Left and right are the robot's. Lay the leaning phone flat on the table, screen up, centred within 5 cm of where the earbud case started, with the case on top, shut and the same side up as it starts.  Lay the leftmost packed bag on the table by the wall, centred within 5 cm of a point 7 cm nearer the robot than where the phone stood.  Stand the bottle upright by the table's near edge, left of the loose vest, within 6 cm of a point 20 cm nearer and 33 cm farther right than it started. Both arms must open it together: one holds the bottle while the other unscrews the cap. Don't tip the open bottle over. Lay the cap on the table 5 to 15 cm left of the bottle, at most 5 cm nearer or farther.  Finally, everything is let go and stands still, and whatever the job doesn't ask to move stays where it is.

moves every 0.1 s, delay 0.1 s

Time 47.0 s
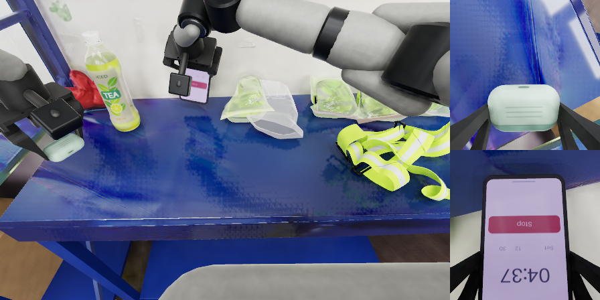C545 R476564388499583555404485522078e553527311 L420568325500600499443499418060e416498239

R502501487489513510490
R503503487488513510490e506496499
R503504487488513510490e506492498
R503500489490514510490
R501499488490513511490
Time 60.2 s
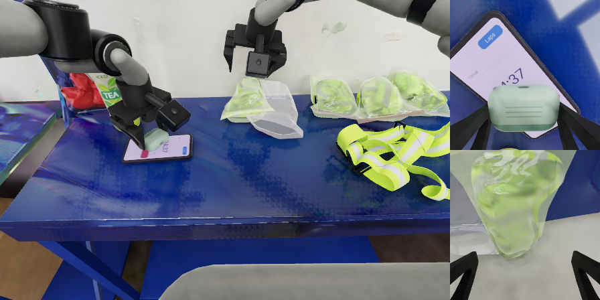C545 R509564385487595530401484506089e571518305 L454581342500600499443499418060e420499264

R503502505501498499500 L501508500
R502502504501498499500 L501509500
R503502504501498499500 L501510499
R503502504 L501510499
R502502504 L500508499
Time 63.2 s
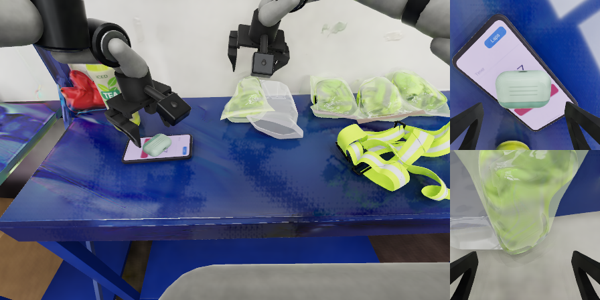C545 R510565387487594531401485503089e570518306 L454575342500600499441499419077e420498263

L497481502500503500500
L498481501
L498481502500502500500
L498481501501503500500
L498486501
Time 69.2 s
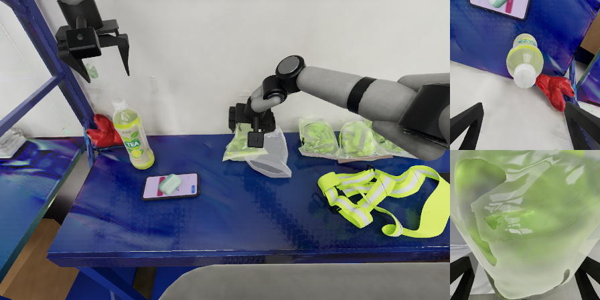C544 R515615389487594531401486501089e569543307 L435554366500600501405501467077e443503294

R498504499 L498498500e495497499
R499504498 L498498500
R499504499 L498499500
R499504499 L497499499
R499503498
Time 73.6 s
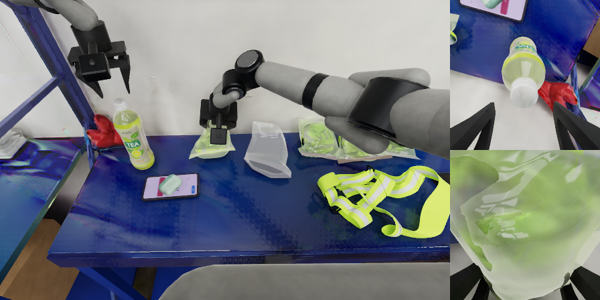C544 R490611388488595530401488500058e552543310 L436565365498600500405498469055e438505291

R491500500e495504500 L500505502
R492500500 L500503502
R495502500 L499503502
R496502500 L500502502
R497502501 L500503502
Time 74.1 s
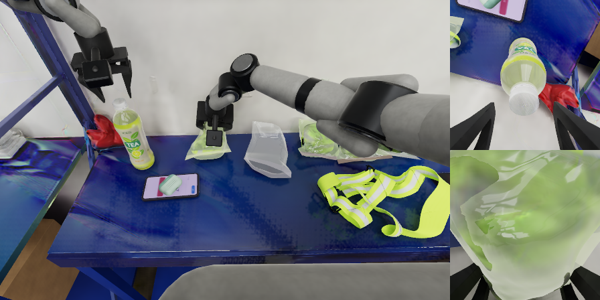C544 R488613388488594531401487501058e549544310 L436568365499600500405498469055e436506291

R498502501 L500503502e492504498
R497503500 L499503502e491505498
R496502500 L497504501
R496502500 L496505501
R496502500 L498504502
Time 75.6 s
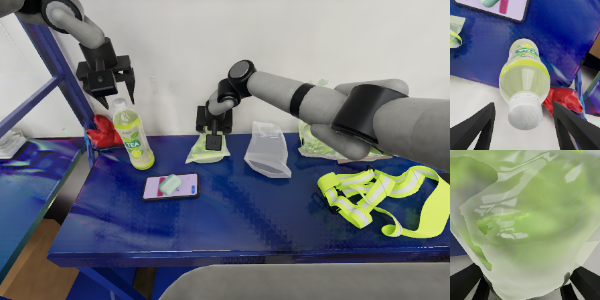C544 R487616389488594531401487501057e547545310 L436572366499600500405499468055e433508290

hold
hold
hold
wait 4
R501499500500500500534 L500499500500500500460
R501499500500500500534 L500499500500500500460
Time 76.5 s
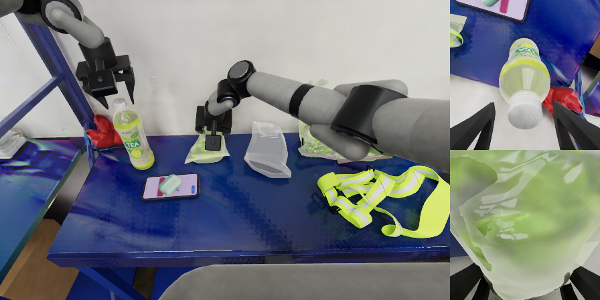C544 R487616388487594531401486500061e547546310 L436572366499600500405499468042e433508290

R501499501500500500529 L500499500500500500460
R502498502500500500509 L500499500500500500472
R501498501 L500499500500500500472
R500497501 L500499500500500500472
R501498501
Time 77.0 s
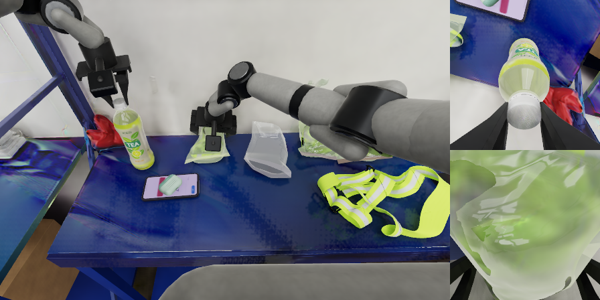C544 R487617388487594531401486501089e548546310 L436572366499600500405499468029e433508290

R501492499500501501500
R502488497
R505485496499502500500
R509486498
R508487498499502500500
R507488497499502501500
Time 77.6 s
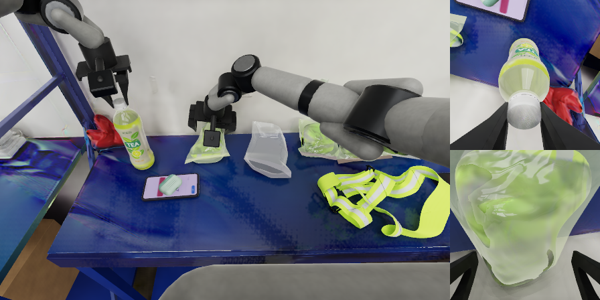C544 R486610386484594529402482502089e553545310 L436572366499600500405499468029e433508290

R509488496498503502500
R510487495498504502500
R511487496498504501500
R510488495498503501500
R510488495498503501500
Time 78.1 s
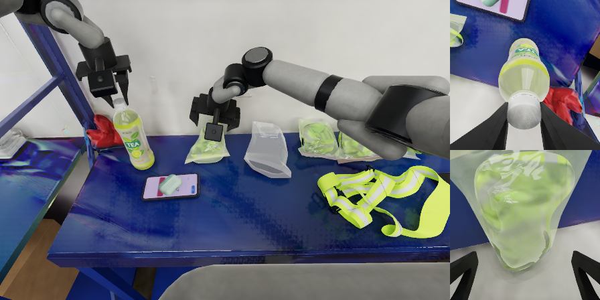C544 R488604383480594527403477507089e560545309 L436572366499600500405499468029e433508290

R510487495498503501500 Le495503499
R508492497 Le495503499
R510496496498504502500
R512499492496505504500
R516499491495506505500
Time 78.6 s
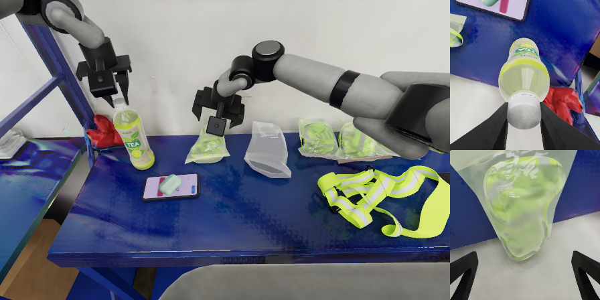C544 R490598380475593525405471512089e567544308 L436572366499600500405499468029e432509290

R519503491494506504500
R515503493495505503500
R513501493495505503500e516508494
R513499491495506505500
R515500490495506505500
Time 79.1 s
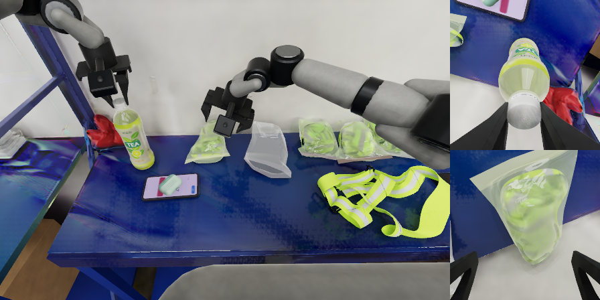C544 R496598376468593520409464522089e576547305 L436572366499600500405500468029e432509290

R518501491495506505500
R513500494496505504500
R512500494496505505500
R511498492495506506500
R514498491495506506500
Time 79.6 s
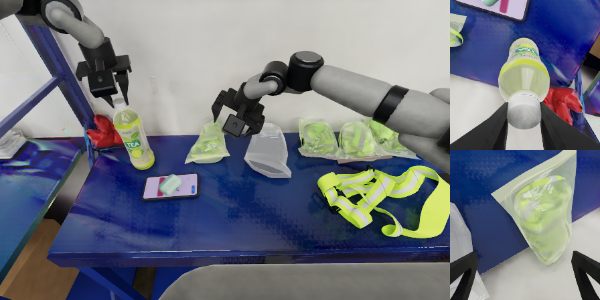C544 R501598371462591516415459532089e584549301 L436572366499600500405499468029e432509290

R515499492495506506500
R511499494496505505500
R511499494496505505500
R511498492496505506500
R514498492495506506500
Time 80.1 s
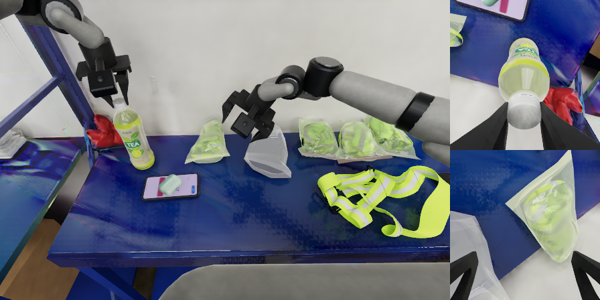C544 R506597367455588514422453542089e591549296 L436572366499600500405499468029e432509290

R515499492495506506500
R511499494496505505500
R511499493496505505500 L500493500
R511498492495506506500 L500487500
R514498492495506506500 L500483501
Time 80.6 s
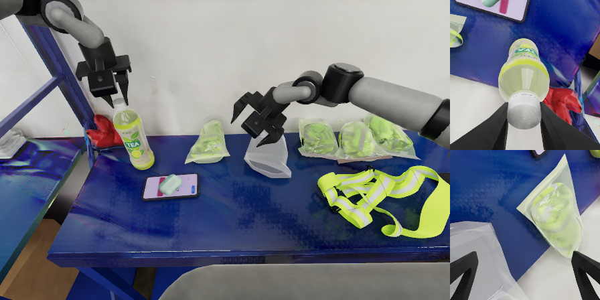C544 R511596363447584511431450552089e597549291 L435572365499600499406499467029e432509290

R514498492495506506500 L502477502
R511499493496505505500 L505477503
R510499495497504504500 L508481499502503499490
R509499495497504504500 L509484494501504500490
R509498495497504504500 L511484492501506500490
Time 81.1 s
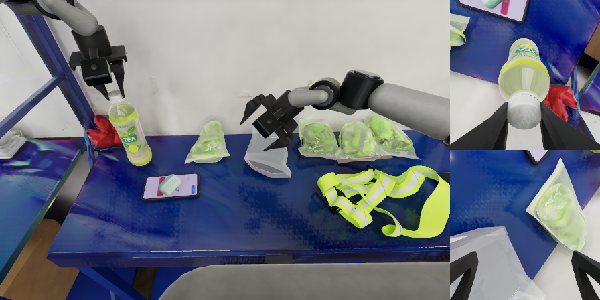C544 R516595360441580511439447559089e603548286 L436566364499600498405499469029e433506289

R509499494496504504500 L509481493502505500490
R509498495496505504500 L509480493502505500490
R509498495497505504500 L509481492502504499490
R509498495497504504500 L508483492502504499490
R509499495497504503500 L509486492502504499490
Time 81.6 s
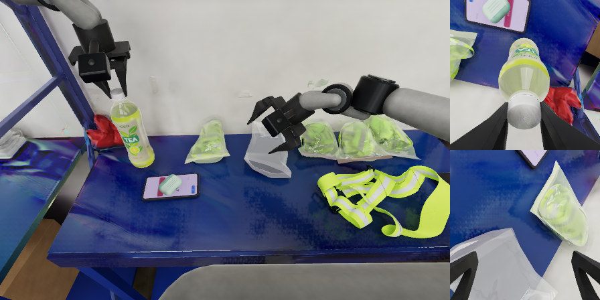C544 R519594357436576510447447566089e606547281 L440562360498600498403498475029e433502285

R508499495497504503500 L510489491502505500490e501487489
R507498495497503504500e507501491 L513491490502506499490e500488489
R508499495497503504500e507501491 L513489491502506499490
R508500494497503503500 L511490491502505499490
R508500494497504503500 L511492490502504499490
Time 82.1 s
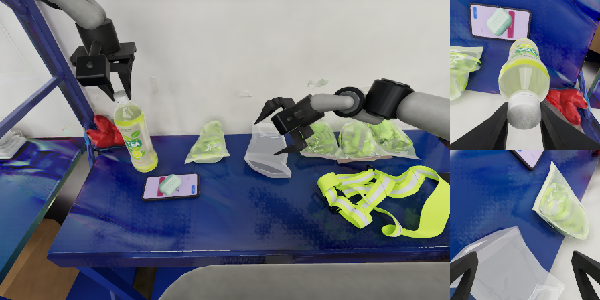C544 R523594355432573511454447571089e609546278 L444561354498600499401498484029e431499281

R507499494497504504500 L512492491502504499490
R508500495497503504500 L510491491502504499490
R508500495497503503500 L510491492502504499490
R508498495497504503500 L512492493502504499490
R507497494497503504500 L514493493501505499490
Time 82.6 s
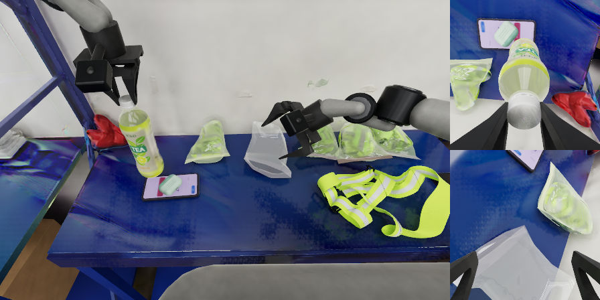C544 R526593352429569511461447576089e612544274 L449560349498600499400498492029e430497277

R507499495497503504500 L514493492501505499490
R508499495497504504500 L513493492501505499490
R507498494497503504500 L514492492502505499490
R507498494498503503500 L513492493502505499490
R507498495498503503500 L513493493502505499490e496499494
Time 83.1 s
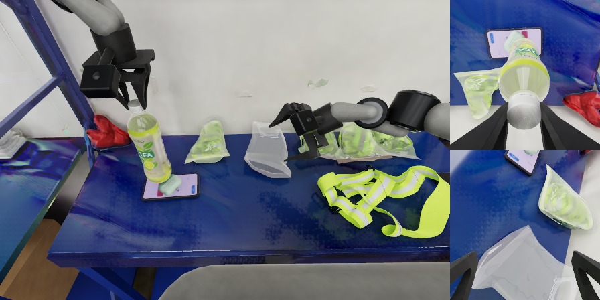C544 R529593350425565513469449580089e614542270 L456560344499600499400499501029e429496275

R506498494497503504500 L513494493501504499490e496499496
R506499494497503504500 L513494494501504499490
R506499493497503504500 L514494495501505499490
R506498493497503504500 L515494495501505499490
R506499493497503503500 L515493495502505499490
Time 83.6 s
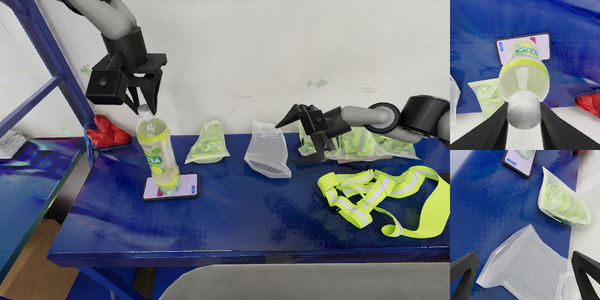C544 R532592348422561514476450583089e616539267 L461561340499600498400499509029e428496273

R505499493497503503500 L516492495502505499490
R505499492497503504500 L516492494502505499490
R505500493497503504500 L514492495502505499490
R505501492497503504500 L516493495501505499490
R503500492497503504500 L516494496501505499490
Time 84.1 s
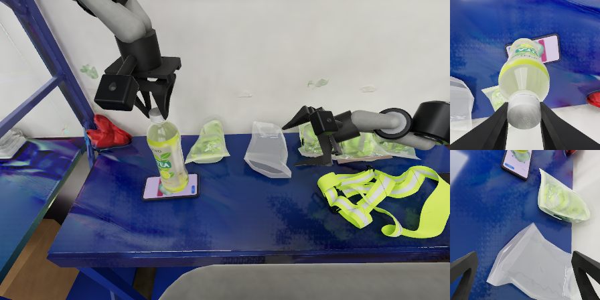C544 R535591345420557517484452586089e617536264 L467560336498600499401499517029e428496273

R504500491496503504500 L516494495501506499490
R504500492497503504500 L519495494501506499490
R504500492497503504500 L518494495501506499490
R504500491497503504500 L518493495502506499490
R504499492497503503500 L518493495501506498490
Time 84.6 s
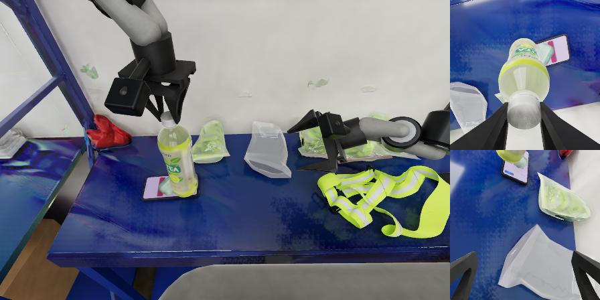C544 R536591342417552518491455589089e618533261 L473561333498600499403498526029e429495273

R504500492497503503500 L518493496501505498490
R503500492497503504500 L518492497502505499490
R502501491496503504500 L519492496502506499490
R502500491496503504500 L520493496502506498490
R502499492497503504500 L519493496501505498490
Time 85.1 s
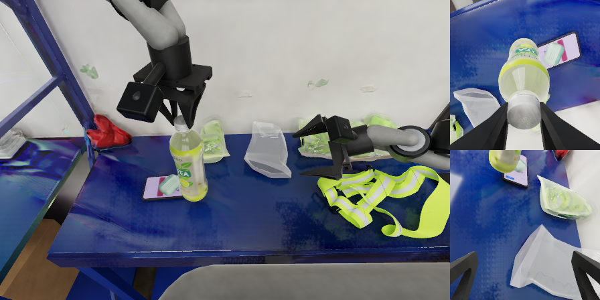C544 R538591338415549520498459591089e618531259 L480560330498600500406499534029e430495275

R503500492497503504500 L518494496501505499490
R503500491497503504500 L518494496501506499490e502500505
R502500491497503504500 L518494495501506499490e502501505
R502500492497503504500 L517495495501505499490
R501500492497504504500 L516497495500505499490
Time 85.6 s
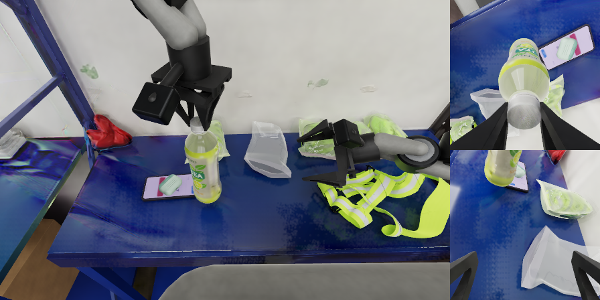C544 R539592335413544522505463593089e618528257 L487560327499600500409499542029e431495277

R501500491497504504500 L517495495501506499490
R501501490497503504500 L518495495501506499490
R501501491497503503500 L518495495501506499490
R501501491496503504500 L518495496501505499490
R501499491497503504500 L518495496501505499490
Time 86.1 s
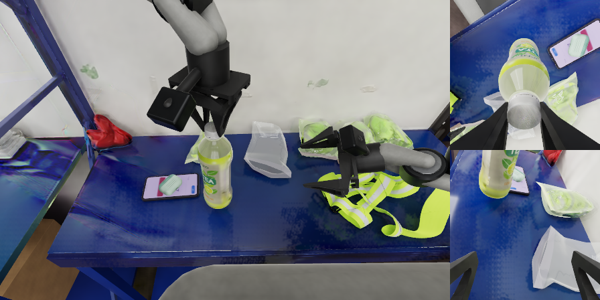C544 R539592331412540525511467594089e618526255 L494561324499600500413499549029e433495279

R502501491497504504500 L518495495501506500490
R501500491497504504500 L517494496501506499490
R500501491497503504500 L518494495501506499490
R500500491497503504500 L517495495501505499490
R499501490496503504500 L518495494501506500490
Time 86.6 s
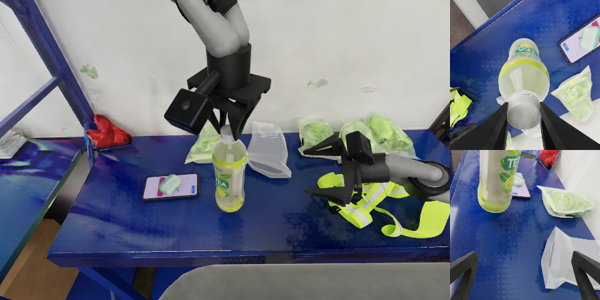C544 R539593327411535528518472594089e618525253 L500561322499600499417499556029e436495282

R499501490497504504500 L518495495501506499490
R499500490497504504500 L518494495501506499490
R500501490497503503500 L517495495501506499490
R500501490497503503500 L517496495501506499490
R500501491497503504500 L517495495501505499490
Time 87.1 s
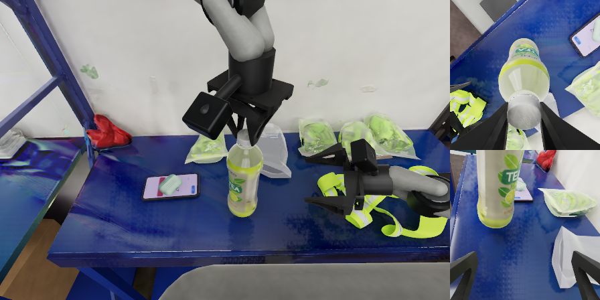C544 R539593322410532531525477594089e618524252 L507561319499600500423500564029e439496285

R499501488496504505500 L517498494501505499490
R499501487496505505500 L516502495501505499490
R498502486496505505500 L516503495500505499490
R499502486496505505500 L516504494500505499490
R499502485496504506500 L517503494500505499490
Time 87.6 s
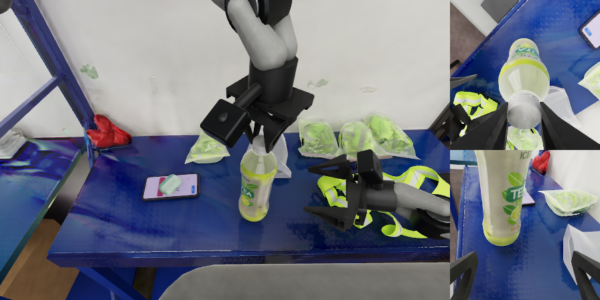C544 R538594316411526537534486593089e618523251 L513563316499600501428499569029e442497289

R499501489497503504500 L513501495500504499490
R496502490497503503500 L509502498
R493503489496504504500 L506504499
R492504487495505506500 L505506499
R492503487495505506500 L504507498e497510506
